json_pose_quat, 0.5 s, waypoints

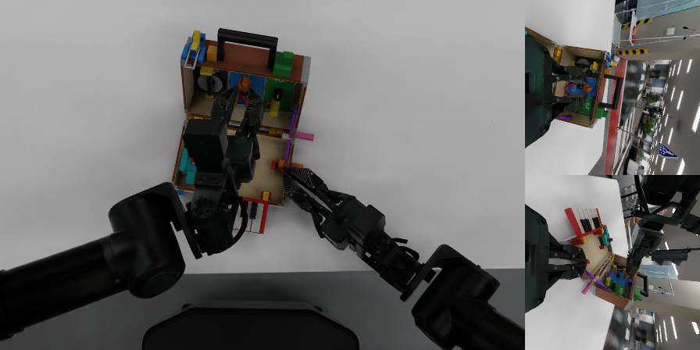R 448 -57 36, 65 69 -31, 73 -69 1, 0. L 568 25 122, 90 -13 -41, -7 -98 17, 19. Camera 303 -1 843, 17 -1 -98, 2 -100 2
{"right": {"position": [0.448, -0.057, 0.036], "rotation": [0.230, -0.743, -0.322, -0.540], "gripper": 0.000}, "left": {"position": [0.568, 0.025, 0.122], "rotation": [0.092, 0.840, 0.019, 0.535], "gripper": 0.019}}

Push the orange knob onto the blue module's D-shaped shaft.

{"right": {"position": [0.443, -0.062, 0.024], "rotation": [0.225, -0.750, -0.325, -0.530]}, "left": {"position": [0.572, 0.024, 0.119], "rotation": [0.101, 0.839, 0.030, 0.534], "gripper": 0.000}}
